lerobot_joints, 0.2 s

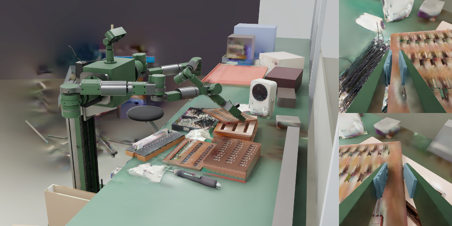R joints -2 116 -4 -30 72 40 25, 672 229 115, 58 49 -64, 65 -76 1, 29. L joints -4 48 7 -130 -52 112 -122, 488 430 125, 54 46 -70, 65 -76 -1, 13. Camera 954 -1671 832, -33 88 -34, 94 35 0
{"right_j1.pos": -2.2, "right_j2.pos": 115.9, "right_j3.pos": -4.2, "right_j4.pos": -30.2, "right_j5.pos": 72.5, "right_j6.pos": 39.7, "right_j7.pos": 25.2, "right_grip.pos": 33, "left_j1.pos": -3.8, "left_j2.pos": 48.4, "left_j3.pos": 7.5, "left_j4.pos": -129.5, "left_j5.pos": -52.1, "left_j6.pos": 111.5, "left_j7.pos": -122.4, "left_grip.pos": 15}

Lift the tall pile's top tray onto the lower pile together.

{"right_j1.pos": -2.9, "right_j2.pos": 115.8, "right_j3.pos": -5.2, "right_j4.pos": -30.6, "right_j5.pos": 71.6, "right_j6.pos": 38.7, "right_j7.pos": 26.5, "right_grip.pos": 0, "left_j1.pos": -3.5, "left_j2.pos": 48.1, "left_j3.pos": 8.1, "left_j4.pos": -129.0, "left_j5.pos": -51.2, "left_j6.pos": 110.7, "left_j7.pos": -122.2, "left_grip.pos": 49}
